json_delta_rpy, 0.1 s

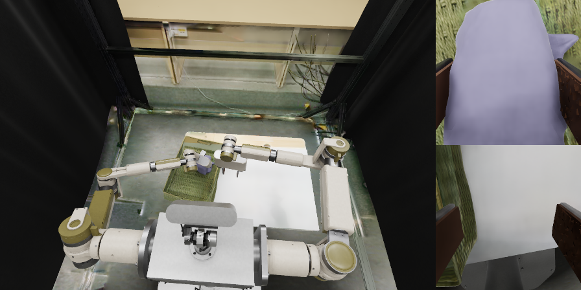R 422 -78 206, -1 -5 -100, -17 -98 6, 65. L 553 85 51, 33 -14 -93, -40 -92 0, 64. Camera -102 -47 1304, 53 4 -85, 7 -100 0

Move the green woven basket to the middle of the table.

{"right": {"grip": 0.75}, "left": {"position": {"x": -1.3, "y": 1.9, "z": 18.0}, "rotation": {"roll": 0.1, "pitch": 0.2, "yaw": 0.1}, "grip": 0.28}}
